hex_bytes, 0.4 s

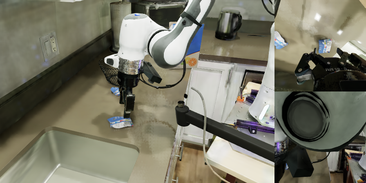R -49 483 664, -13 99 -3, 23 0 -97, 87. Camera 540, 0 52 86, 100 0 0

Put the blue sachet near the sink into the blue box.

7388058DF805BCF81B00F
